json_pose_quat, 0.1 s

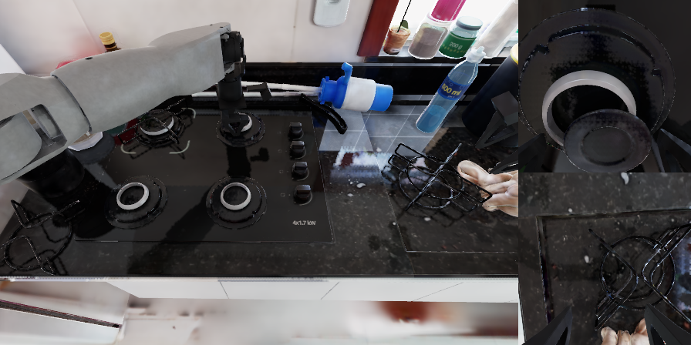R 466 -374 171, 2 34 -94, 100 -6 0, 59. L 697 133 45, -2 0 -100, -98 -19 1, 89. Base. Head 0 54. Camera 160 59 542, 59 0 -81, 0 -100 0
{"right": {"position": [0.466, -0.374, 0.171], "rotation": [0.119, -0.717, -0.675, -0.127], "gripper": 0.059}, "left": {"position": [0.697, 0.133, 0.045], "rotation": [0.003, 0.770, -0.638, -0.008], "gripper": 0.089}, "base": [0.000, 0.000, 0.000], "head": [0.000, 0.947]}

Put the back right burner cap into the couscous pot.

{"right": {"position": [0.466, -0.374, 0.170], "rotation": [0.118, -0.717, -0.675, -0.128], "gripper": 0.060}, "left": {"position": [0.699, 0.133, 0.044], "gripper": 0.090}}
